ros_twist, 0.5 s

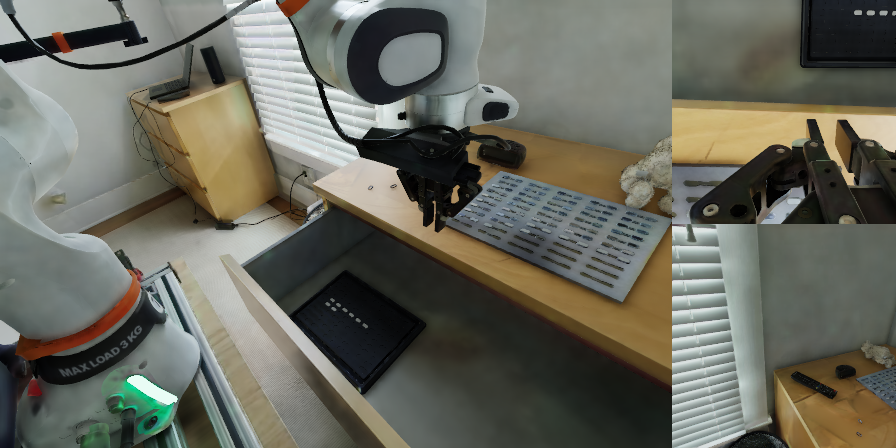R 466 -125 60, 0 1 -100, -10 99 1, 18. Camera 121 -403 407, 40 69 -60, 79 -60 -16

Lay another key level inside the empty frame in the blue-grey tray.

twist: {linear: {x: -0.084, y: 0.072, z: -0.029}, angular: {x: 0.00, y: 0.00, z: 0.00}}
gripper: {position: 0.018}
